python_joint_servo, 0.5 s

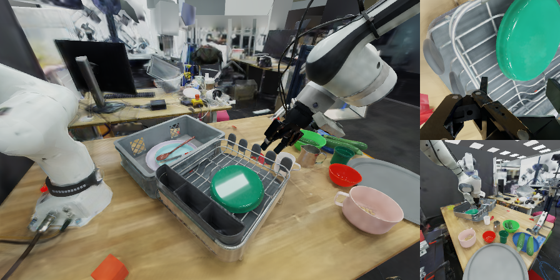R joints 7 21 12 -122 45 149 -27, 566 245 187, 8 48 -88, -13 88 47, 69. Camera 193 573 520, 80 -25 -55, -28 -96 2
arm.servo_j([0.121, 0.368, 0.201, -2.137, 0.777, 2.605, -0.479])
arm.gripper.move(0.069)

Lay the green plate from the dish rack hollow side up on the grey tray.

arm.servo_j([0.142, 0.362, 0.261, -2.179, 0.925, 2.651, -0.427])
arm.gripper.move(0.070)
